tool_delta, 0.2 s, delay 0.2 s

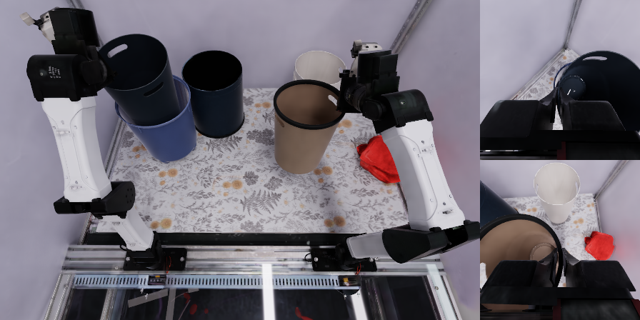R 277 506 488, 7 56 82, 100 -2 -7, 12. L -365 415 485, -52 49 70, 76 -11 64, 5. Camera 858, -2 86 51, 100 2 0

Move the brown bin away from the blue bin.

R535545504493508506488 L547501446487519489495
